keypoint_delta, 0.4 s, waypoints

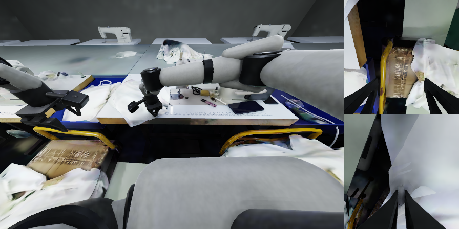R -97 371 353, -1 100 1, -47 -1 88, 9. L -353 253 212, 1 100 1, 2 1 -100, 69. Base. Camera 675, -1 73 69, 100 1 0

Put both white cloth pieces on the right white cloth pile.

R506468468498500502507501486 L500500500500500496500500505 B500500500
